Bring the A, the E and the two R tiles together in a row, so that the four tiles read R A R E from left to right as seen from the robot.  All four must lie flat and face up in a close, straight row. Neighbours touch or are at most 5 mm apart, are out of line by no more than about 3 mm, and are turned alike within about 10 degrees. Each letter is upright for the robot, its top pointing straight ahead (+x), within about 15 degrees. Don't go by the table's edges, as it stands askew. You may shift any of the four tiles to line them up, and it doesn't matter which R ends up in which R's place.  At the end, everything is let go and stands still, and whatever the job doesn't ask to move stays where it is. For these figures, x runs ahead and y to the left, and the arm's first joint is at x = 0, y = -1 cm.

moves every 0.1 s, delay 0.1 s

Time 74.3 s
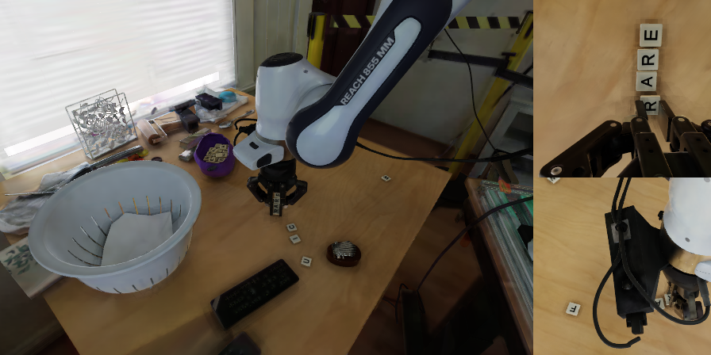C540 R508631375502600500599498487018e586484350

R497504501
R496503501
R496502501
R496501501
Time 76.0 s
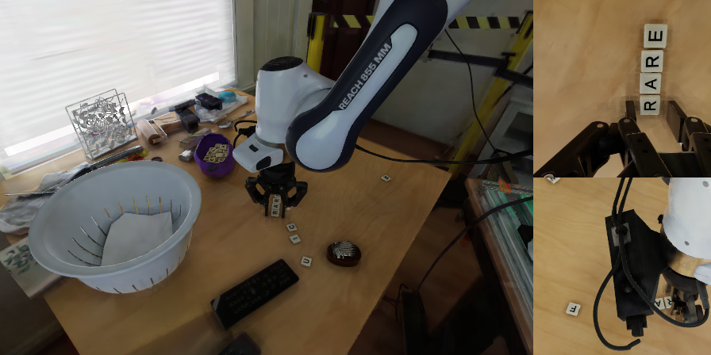C540 R507632376500600501599500487044e586485350

R500491499500500500540
R500478499500500500535
R501466499500500500526
R502455499500500500517
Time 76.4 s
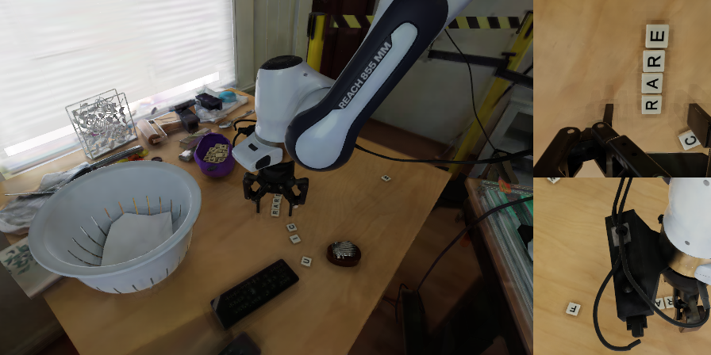C540 R506630376499600501599501487080e587483350

R506449498499500499508
R510454497
R513462497
R515475497499500497500
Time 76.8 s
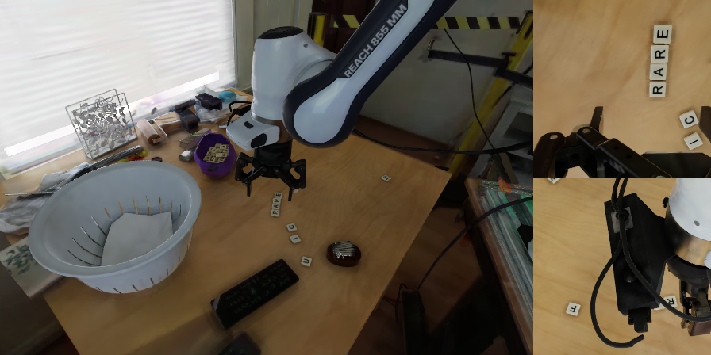C540 R503618376497600501599503487088e591479349

R516486497500500497500
R515492498500500496500
R514495498500500496500
R513494499500500497500
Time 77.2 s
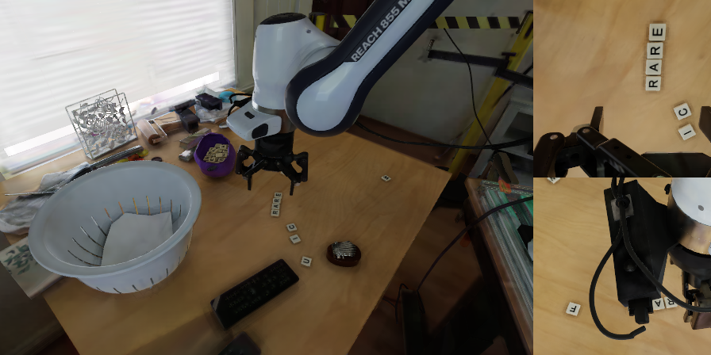C540 R504616376498600500599502487088e593477349

R512494499
R510494499
R508494500
R505495501
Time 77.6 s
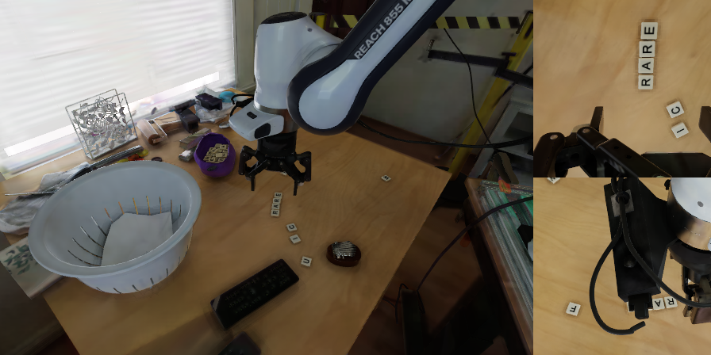C540 R506615375500600500599500487088e594476349

R503498501
hold
hold
R498502501
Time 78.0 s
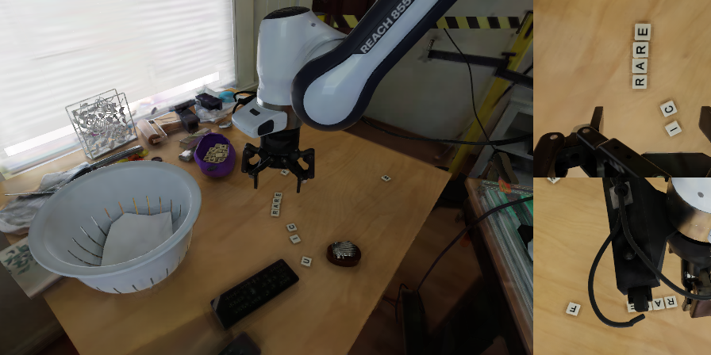C540 R508614375500600500599500488088e595475348

R498501501
R498501501
R497501501
R497501500
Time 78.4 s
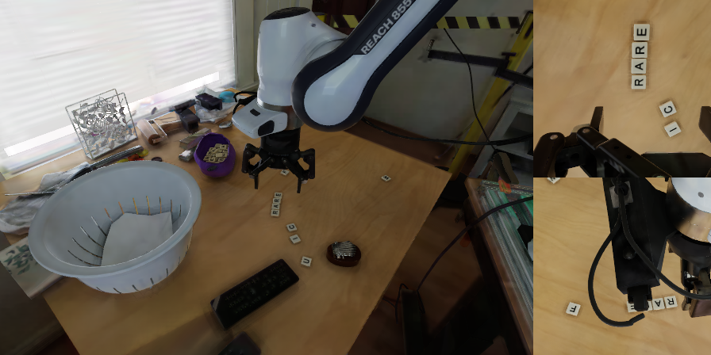C540 R508614375500600500599500487088e595475348

R497501500
R497501500
R497501501
R498501501
R498501501
R498501501
R498501501
R498501501
R498502501
R499502501
R499502501
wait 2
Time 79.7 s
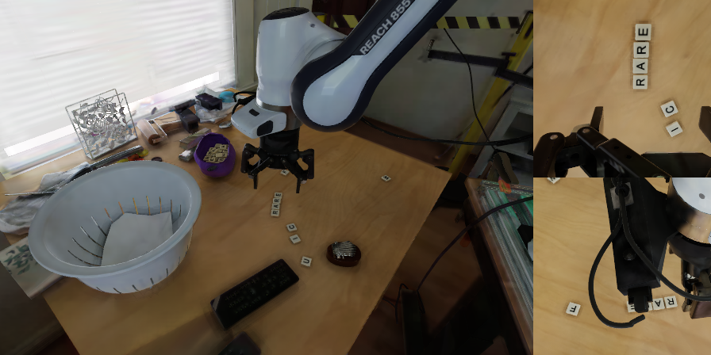C540 R507615375500600500599500487088e595475348

hold
hold
hold
hold
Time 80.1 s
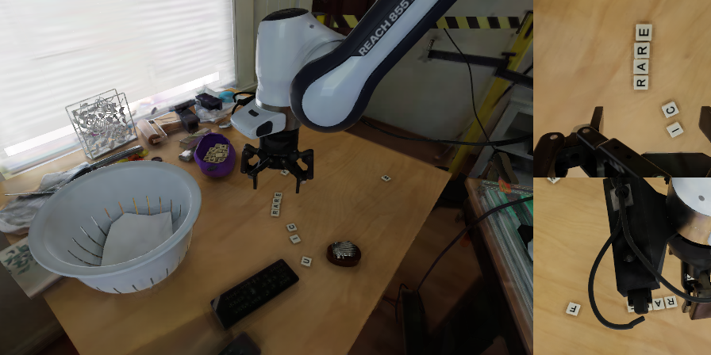C540 R507615375500600501599500487088e595476348

hold
hold
hold
hold
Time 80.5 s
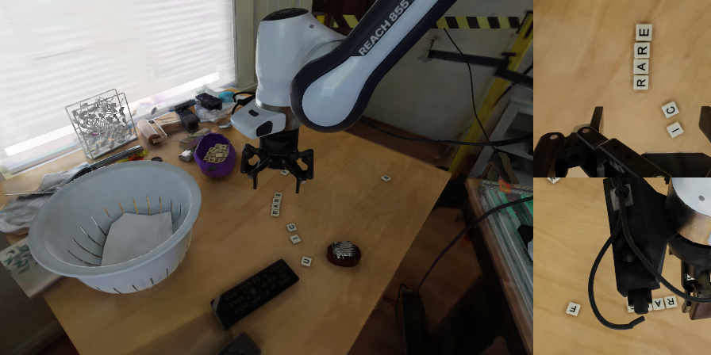C540 R507615375500600501599500487088e595476348

hold
hold
hold
hold
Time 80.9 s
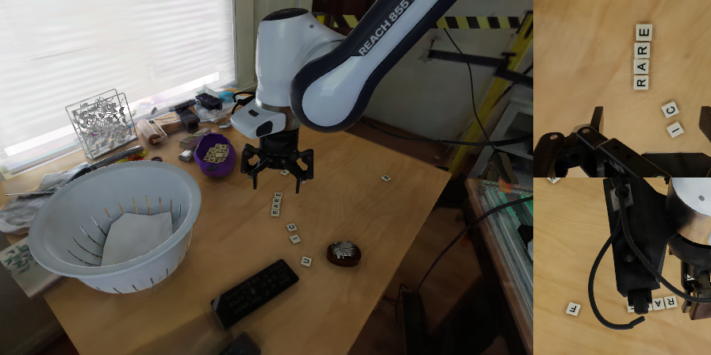C540 R507615375500600501599500487088e595476348

done
